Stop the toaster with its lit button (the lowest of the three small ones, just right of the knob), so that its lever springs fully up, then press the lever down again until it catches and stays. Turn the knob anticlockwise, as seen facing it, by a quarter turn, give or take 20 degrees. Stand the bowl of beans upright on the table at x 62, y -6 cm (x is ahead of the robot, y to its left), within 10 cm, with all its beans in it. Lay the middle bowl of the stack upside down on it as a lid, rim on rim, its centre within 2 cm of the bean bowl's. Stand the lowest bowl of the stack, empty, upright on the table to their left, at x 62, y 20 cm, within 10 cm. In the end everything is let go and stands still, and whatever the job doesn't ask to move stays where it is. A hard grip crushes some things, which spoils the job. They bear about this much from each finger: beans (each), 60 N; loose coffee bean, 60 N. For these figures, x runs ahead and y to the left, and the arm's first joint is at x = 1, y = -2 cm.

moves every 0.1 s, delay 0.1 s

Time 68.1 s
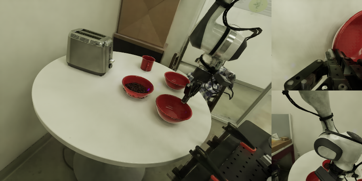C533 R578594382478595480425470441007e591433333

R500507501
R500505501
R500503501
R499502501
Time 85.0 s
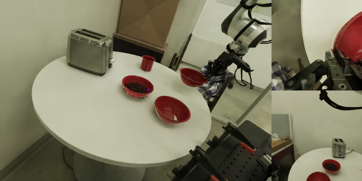C533 R623582436468595502405468500008e608447347

R502500499
hold
hold
R501499502
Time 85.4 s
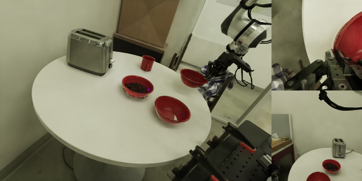C533 R623582435469595500405469501008e608447347

R500499502
R500499503
R500500503
R500500503
R500501502
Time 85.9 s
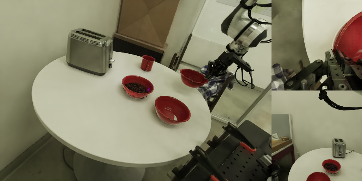C533 R623582435469595500405469502008e608447347

hold
hold
R501502501
R501502501
R501502501
R501502501
R501502501
R501502501
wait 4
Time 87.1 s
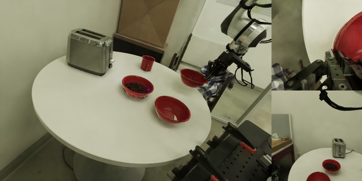C533 R623582435469595500405469501008e608447347

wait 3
R496489497
R492479494
R480477485500499501493
R469478476
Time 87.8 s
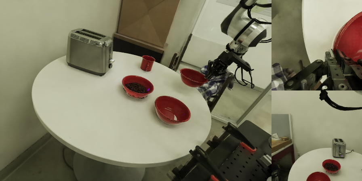C533 R623581436469595500405469501008e608447346

R470483474
R465488467500499500493
R464492465
R461494462501499499493
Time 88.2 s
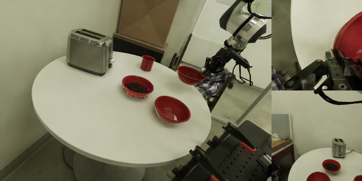C533 R615577431467594498406467500008e605442343

R467494468
R465494467
R464493466503500500493
R460493464503500500493
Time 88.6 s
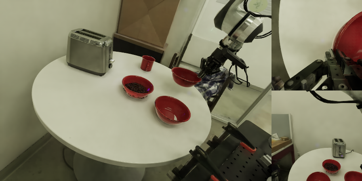C533 R605578424468595496405468498008e601438339

R466493468503500500493
R465493468
R464493467503500500493
R461493465
